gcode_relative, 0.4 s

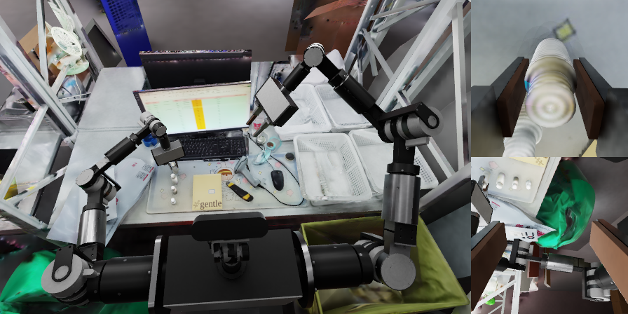R 437 -96 500, -18 56 -81, -95 -31 -1, 50. L 568 274 68, 0 0 -100, 38 -92 0, 26. Camera -129 -1 1172, 56 -3 -83, -6 -100 0

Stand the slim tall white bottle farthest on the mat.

T1 G91 G1 X0.0 Y0.0 Z0.0 A0.0 B0.0 C0.0 S50.5
T2 G91 G1 X-0.2 Y-0.7 Z-7.6 A0.1 B0.1 C-0.3 S44.6
